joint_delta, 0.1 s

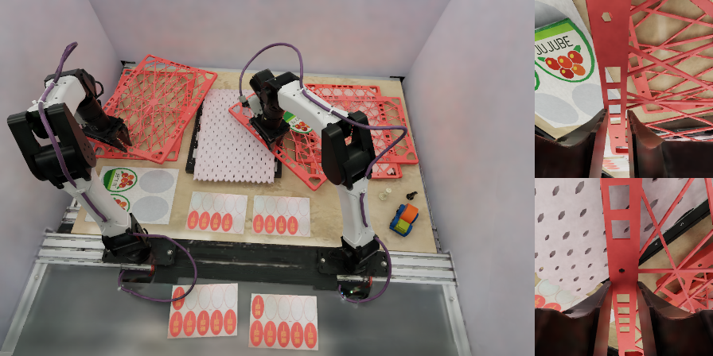R joints 35 123 106 -64 -3 -10, 342 -61 91, 9 13 -99, 70 -71 -3, 25. L joints 22 107 84 -67 0 -51, 307 403 93, -2 -1 -100, 96 -29 -1, 20. Camera -180 -47 867, 46 0 -89, 5 -100 2

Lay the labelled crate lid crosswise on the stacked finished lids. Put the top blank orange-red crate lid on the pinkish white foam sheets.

R436525553486524573483 L467483499490495653486
